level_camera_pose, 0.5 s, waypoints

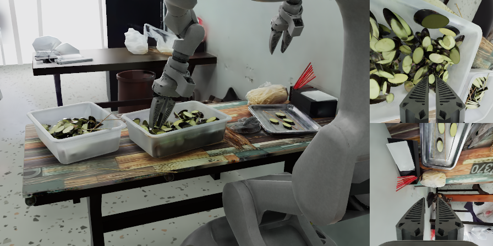R 381 279 1579, -4 84 54, -97 9 -21, 39. L -101 475 1229, -35 94 -2, -72 -28 -63, 20. Camera 534, 0 36 93, 100 0 0
R595570645496584554403509479039 L475619557465594498428472437020

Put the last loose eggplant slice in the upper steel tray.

R595570645496584554403509479040 L476615557465594499427472438019
